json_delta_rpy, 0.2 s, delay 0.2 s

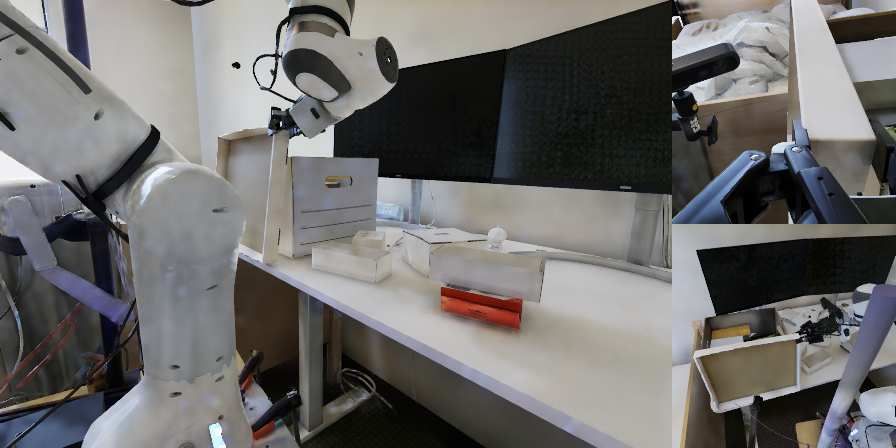R 272 307 318, -10 96 -25, 99 7 -14, 39. Camera -60 -428 253, 54 82 -19, 83 -55 0

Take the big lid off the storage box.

{"arm": {"grip": 0.23}}
